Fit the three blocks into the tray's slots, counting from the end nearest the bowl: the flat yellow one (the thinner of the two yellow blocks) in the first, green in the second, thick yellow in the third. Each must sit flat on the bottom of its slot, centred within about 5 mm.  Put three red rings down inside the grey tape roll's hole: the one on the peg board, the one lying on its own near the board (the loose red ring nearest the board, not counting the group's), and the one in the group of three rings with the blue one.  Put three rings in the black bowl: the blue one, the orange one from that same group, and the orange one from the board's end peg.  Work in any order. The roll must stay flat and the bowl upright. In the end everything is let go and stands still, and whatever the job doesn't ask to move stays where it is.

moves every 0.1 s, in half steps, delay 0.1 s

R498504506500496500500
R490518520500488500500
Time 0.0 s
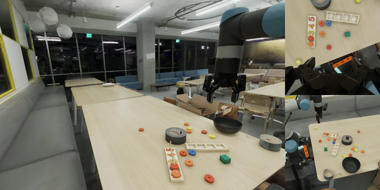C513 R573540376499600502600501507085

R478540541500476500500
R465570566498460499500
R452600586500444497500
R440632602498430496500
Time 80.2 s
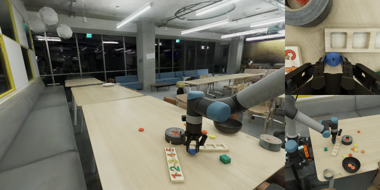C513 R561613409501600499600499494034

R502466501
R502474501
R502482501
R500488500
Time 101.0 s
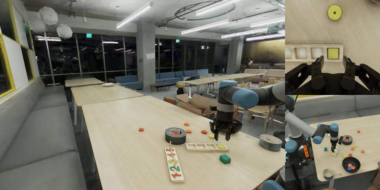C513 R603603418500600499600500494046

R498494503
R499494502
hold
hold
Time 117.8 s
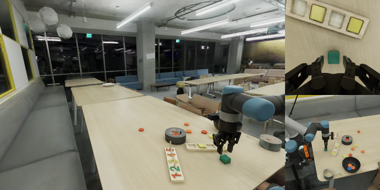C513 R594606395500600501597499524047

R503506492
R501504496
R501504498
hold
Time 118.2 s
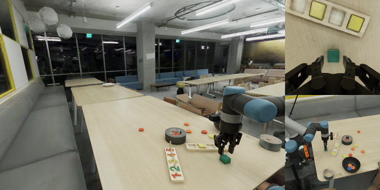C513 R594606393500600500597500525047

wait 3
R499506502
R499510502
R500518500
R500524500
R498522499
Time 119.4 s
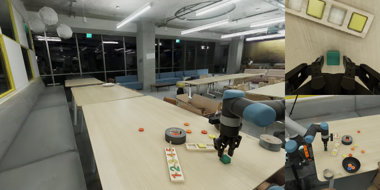C513 R594610394500600500597500525047

R500514500
R498508499
R500506497
R500502497
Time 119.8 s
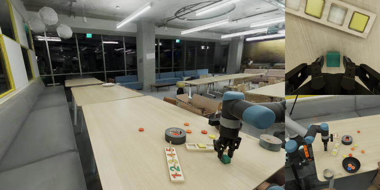C513 R594612394500600500597500525047

hold
hold
R500498500500500500460
R500498500500500500460
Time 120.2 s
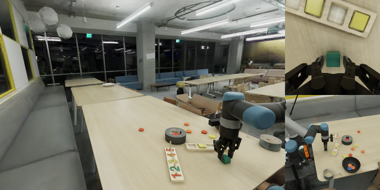C513 R594612393500600500597500525047

R500496500500500500460
R500496500
R500496500500500500462
R499494502500500500470
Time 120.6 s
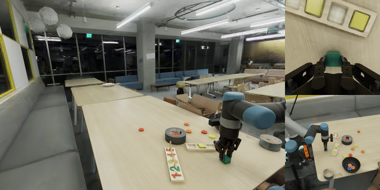C513 R594612393500600500597500525031

R500488503500500500470
R500482503500500500470
R500476503
R500470503
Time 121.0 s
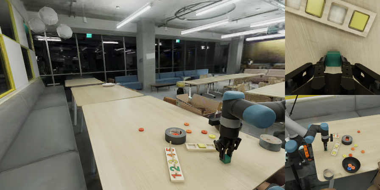C513 R594611393500600500597500525031

R500468503
R500466503
R500474503
R500482503
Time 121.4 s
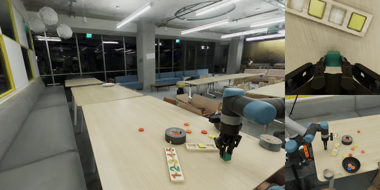C513 R594608393500600500597500525031

R500488503
R500494503
hold
hold
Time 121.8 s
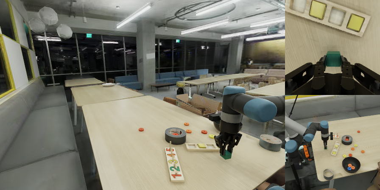C513 R594606393500600500597500525031

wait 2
R498500516500506500490
R493494552500518500490
R484490601500536500490
R475492642500550500490
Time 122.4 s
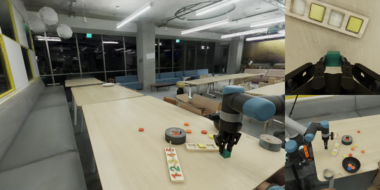C513 R594605396500600500597500522031

R470496661500556500490
R472502645500550500490
R478506604500536500490
R486506565500522500490
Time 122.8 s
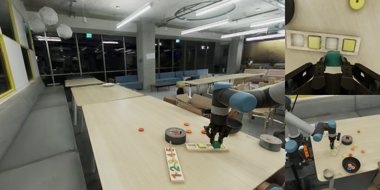C513 R591604413500600500600500502031

R492506534500512500490
R495504516
R498502506
hold
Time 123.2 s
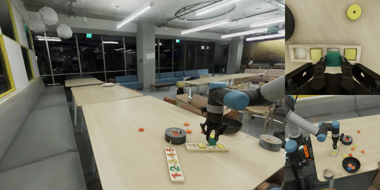C513 R590605419500600500600500495031

hold
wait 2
R500506500
R500510500
R501514498
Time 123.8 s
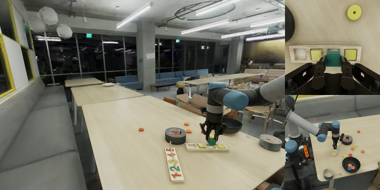C513 R590605419500600500600500494031

R500516497
R501520496
R501524496
R501524496
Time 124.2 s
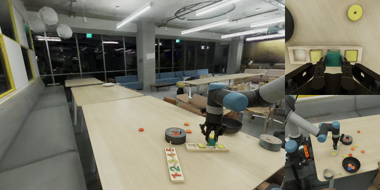C513 R590606419500600500600500494031

R501524496
R501522496
R501520496
R501518496
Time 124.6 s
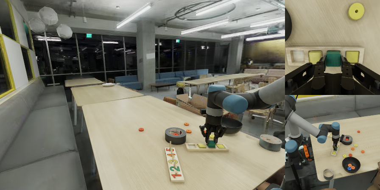C513 R590609419500600500600500494031

R501514496
R501510496
R501508496
R501506496
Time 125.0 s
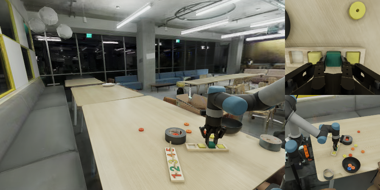C513 R590610419500600500600500494031

R501504496
R500502497498500499514
R501500498500500500508
R500496500500500500508
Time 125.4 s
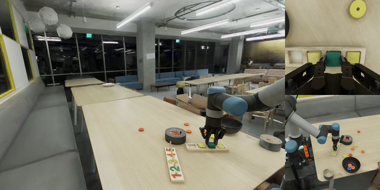C513 R590611419500600500600500494031

R500492500500500500508
R500482500500500500508
R500472500
R500464503
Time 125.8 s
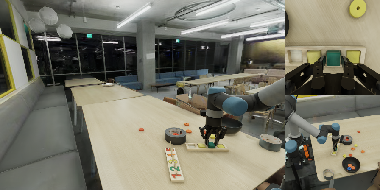C513 R590611418500600500600500494039

R500458503
R499454504500500500540
R499452504500500500540
R499462504502500501540
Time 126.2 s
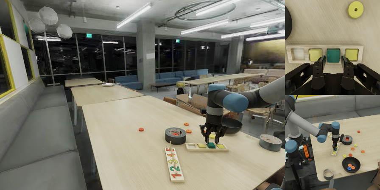C513 R590607418500600499600500494039

R499472504502500501540
R499480504502500501539
R501486506502500501523
R501490506502500501508
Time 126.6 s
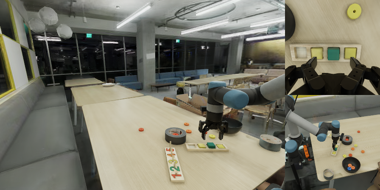C513 R590604418500600499600500494078

R501492506503500500507
R502492504
R500494503
R500496503
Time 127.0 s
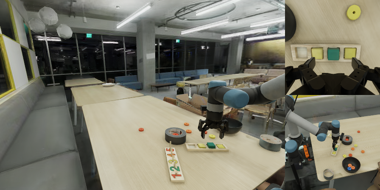C513 R590603419500600500600500494085

hold
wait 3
R499486502
R498444506
R498388509
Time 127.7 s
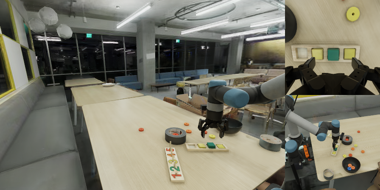C513 R590602419500600500600500494085

R499336504
R501312496
R500330490
R501376488
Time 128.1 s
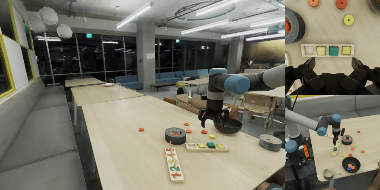C513 R590585420500600500600500494085

R501424488
R500460493
R501482496
R500492497
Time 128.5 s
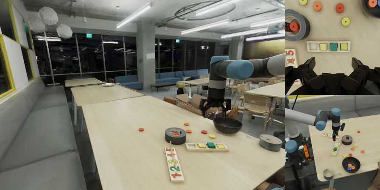C513 R590574419500600501600500494085

R500496497
hold
hold
hold
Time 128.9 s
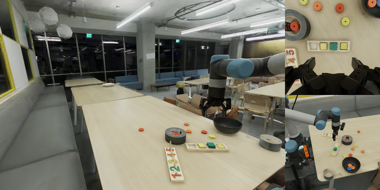C513 R590573419500600500600500494085

hold
hold
hold
hold
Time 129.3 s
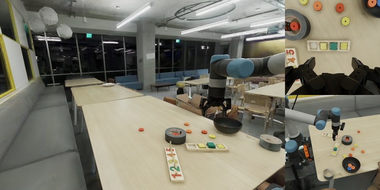C513 R590573419500600500600500494085

hold
hold
hold
hold
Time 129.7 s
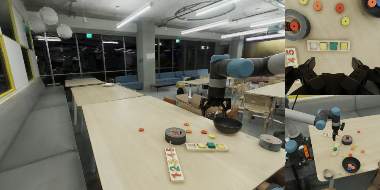C513 R590573419500600500600500494085

hold
hold
hold
hold
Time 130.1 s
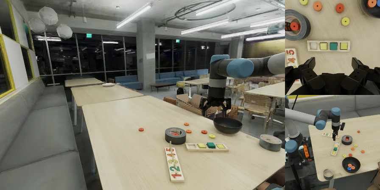C513 R590573419500600500600500494085

done
